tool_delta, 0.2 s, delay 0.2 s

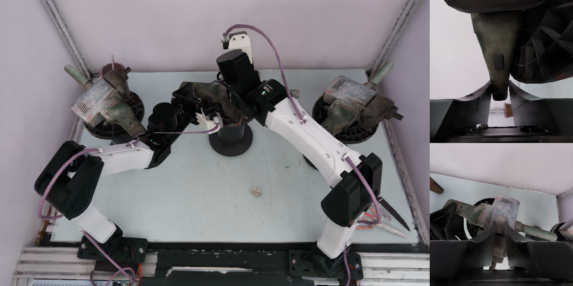R 42 647 589, -2 46 89, 99 -12 9, 24. L -98 729 632, 53 6 85, 11 98 -14, 39. Camera 967, -3 85 52, 100 4 0

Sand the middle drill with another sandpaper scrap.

R495503529495494494476 L500500500500500500461
